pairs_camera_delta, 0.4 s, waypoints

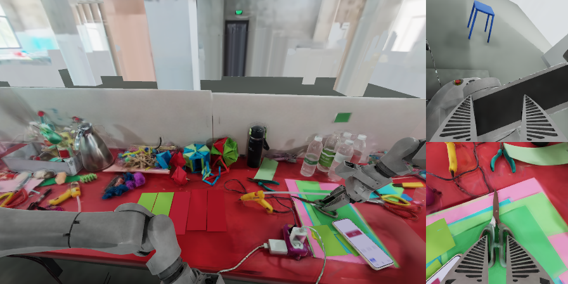R 476 263 722, -37 69 62, 47 -43 77, 35. L 36 496 360, 51 85 -10, -32 9 -94, 100. Base. Camera 612, -1 -87 -49

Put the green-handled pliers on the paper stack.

R: position x=-4 y=-31 z=-12 rotation rx=+0.8 ry=-0.4 rz=+0.5 grip=+2 | L: position x=+0 y=+0 z=+0 grip=+1 | base forward=+0 left=+0 turn_left=+0.0
